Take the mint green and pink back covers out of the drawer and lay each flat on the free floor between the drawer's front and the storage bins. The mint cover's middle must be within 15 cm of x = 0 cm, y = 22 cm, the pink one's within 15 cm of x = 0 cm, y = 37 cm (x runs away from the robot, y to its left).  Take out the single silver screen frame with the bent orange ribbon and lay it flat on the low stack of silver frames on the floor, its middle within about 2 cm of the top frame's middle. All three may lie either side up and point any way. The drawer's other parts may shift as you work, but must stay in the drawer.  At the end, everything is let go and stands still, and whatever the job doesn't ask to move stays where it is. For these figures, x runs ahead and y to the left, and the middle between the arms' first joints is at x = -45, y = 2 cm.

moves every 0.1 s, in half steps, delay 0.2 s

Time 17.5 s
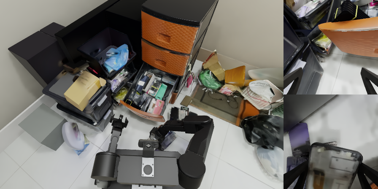C555 R532816355464593491423476559081e604721355 L459787393502536593594531486100e437780274

R474574504502482481490
R482578512501482477490
R483560514502488479490
R483556519504490482490e435542498
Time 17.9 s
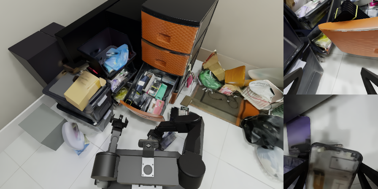C555 R529830355479597487414487549081e591727358 L459787393502536593594531486100e437780274

R490554522504488482490e440544492
R483552519502494486490
R477528518504494491490
R485522520504498495490
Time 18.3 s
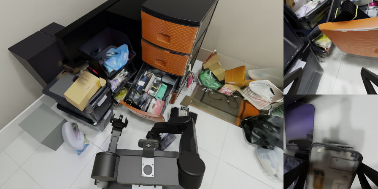C555 R529841357493599486409499541081e580733358 L459787393502536593594531486100e437780274

R498526514e488524488
R500528511e493528486
R488522503
R486514511
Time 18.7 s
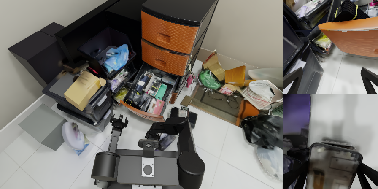C555 R530846359496599487408502540081e575736357 L459787393502536593594531486100e437780274

R485506515
R483508508
R483514504
R484516502e490522489
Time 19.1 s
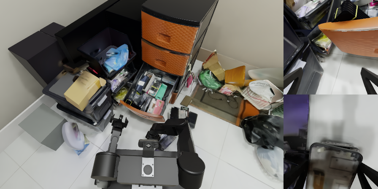C555 R530847360495599488409501541081e575739356 L459787393502536593594531486100e437780274

R487512501e493518491
R481504498
R484498506
R483496510
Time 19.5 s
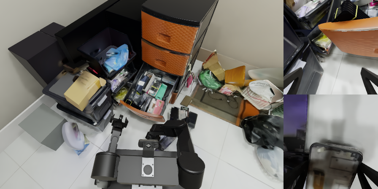C555 R531850360496599488408502540081e574741355 L459787393502536593594531486100e437780274

R483496508
R485496504
R488496502
R495498502
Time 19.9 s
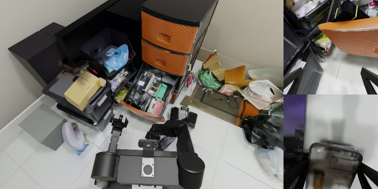C555 R529850360496599488408501540081e574741355 L459787393502536593594531486100e437780274

R497498503
hold
hold
hold
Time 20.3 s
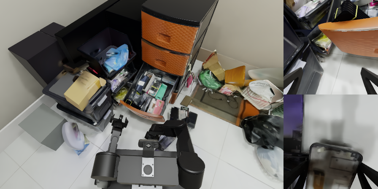C555 R529850360495599488408500540081e573741355 L459787393502536593594531486100e437780274

R500500500500500500515
R500500500500500500515
R500500500500500500513
hold
hold
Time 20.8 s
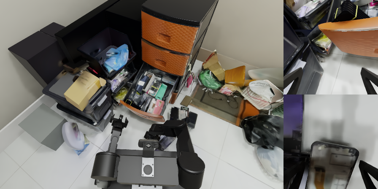C555 R529850360495599488408500540094e573741355 L459787393502536593594531486100e437780274

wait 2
R500488500
R499476497
R501432494500502504500
R508394492503506508500
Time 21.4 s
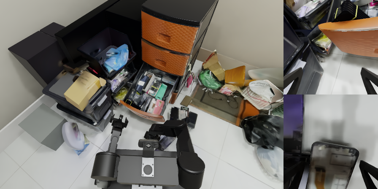C555 R528849359496599488409501540094e576740355 L459787393502536593594531486100e437780274

R537390501507516514500
R550406496508526521500
R559428489508530523500
R560438487508530523500
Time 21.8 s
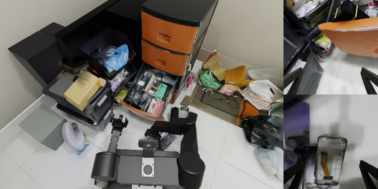C555 R530832359489599492413494549094e589734355 L459787393502536593594531486100e437780274

R554450480502532520500
R552456477498534519500
R550456489500534515500
R551456494499536513500
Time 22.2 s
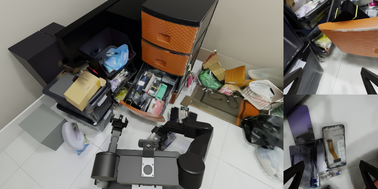C555 R541819359471596502432478570094e615730344 L459787393502536593594531486100e437780274

R548458501499536513500
R549462504499536513500
R551464509497536512500
R550466511495536511500
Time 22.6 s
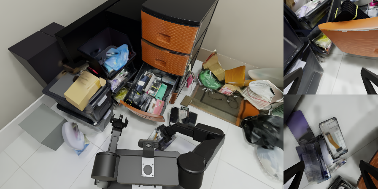C555 R549810361463592511455473585094e628727335 L459787393502536593594531486100e437780274

R550468515496538509500
R547472516496538509500
R546474515494536508500
R544476515494536508500e529478469
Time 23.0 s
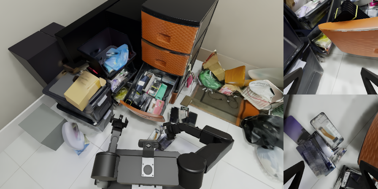C555 R556803366459589519483472595094e636723327 L459787393502536593594531486100e437780274

R542478518495538507500
R544480515494536504500
R535478515496536505500
R533484510493538506500
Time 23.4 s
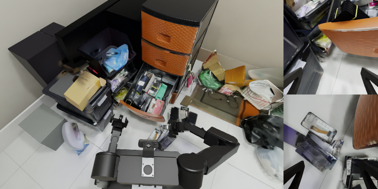C555 R562798371459588525508476597094e640721323 L459787393502536593594531486100e437780274

R527488503491536505500
R526490500493536501500
R522490499493536501500
R518492493490536502500
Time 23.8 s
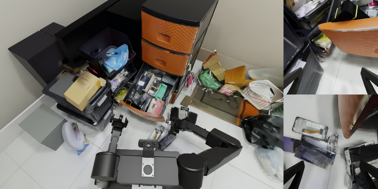C555 R567795376465587533539481590094e642721319 L459787393502536593594531486100e437780274

R517492492492536503500
R514490493493536501500
R512492492491534500500
R507492494492534503500
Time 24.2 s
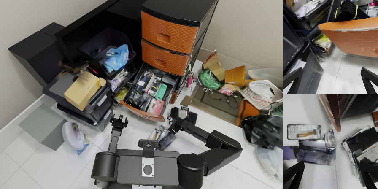C555 R570793377474589538564487576094e642723317 L459787393502536593594531486100e437780274

R502492494493534506500
R492494492493532506500
R492494492493532506500
R492494494493534506500
